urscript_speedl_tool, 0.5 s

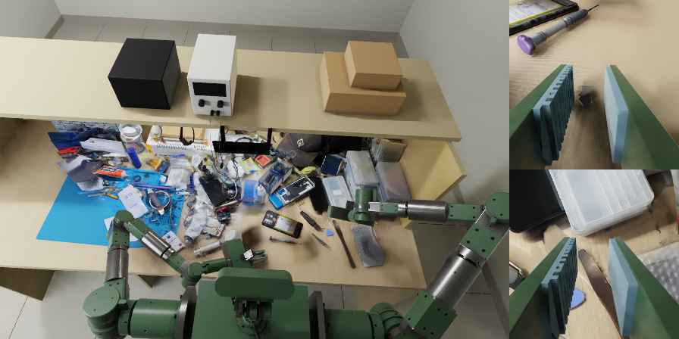R 387 1095 528, 10 88 46, 98 1 -22, 21. L 64 1175 386, 83 45 33, 36 1 -93, 21. Camera 1195, 2 83 56, 100 -3 0

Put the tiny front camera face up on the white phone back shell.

speedl(in_tool([0.000, 0.000, 0.000, 0.00, 0.00, 0.00]), a=5) # right
rq_move(196) # right
speedl(in_tool([-0.002, -0.003, 0.006, -0.01, 0.00, 0.00]), a=5) # left
rq_move(202) # left
